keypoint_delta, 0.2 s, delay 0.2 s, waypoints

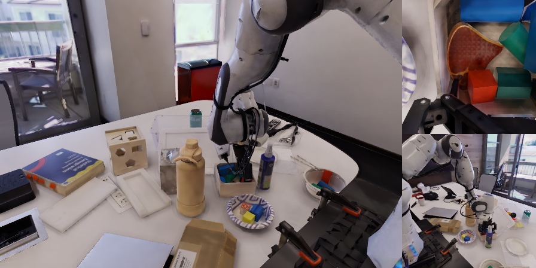R 174 601 786, 12 99 -1, -11 2 99, 85. Camera 639, 1 47 88, 100 -2 0

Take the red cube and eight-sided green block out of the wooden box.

R498508505497503508498499499
